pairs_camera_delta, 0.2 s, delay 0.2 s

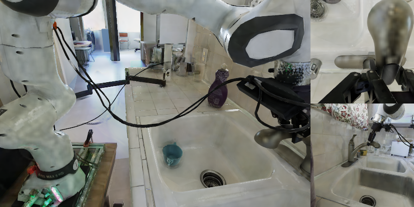R 352 79 416, 31 81 49, -17 -46 87, 31. Camera 433, 3 -88 -47

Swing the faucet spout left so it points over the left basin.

position x=-5 y=-8 z=+21 rotation rx=-0.1 ry=+7.9 rz=+4.3 grip=-31
